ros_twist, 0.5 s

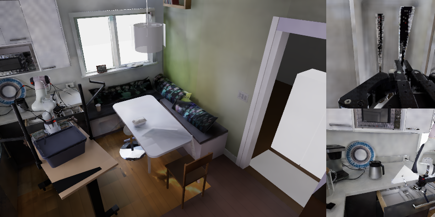R 382 -206 -79, 3 0 -100, 21 98 1, 8. Camera -2509 386 1583, 63 -58 -52, -68 -73 0

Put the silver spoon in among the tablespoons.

twist: {linear: {x: 0.002, y: -0.001, z: -0.081}, angular: {x: -0.07, y: -0.31, z: 0.00}}
gripper: {position: 0.000}
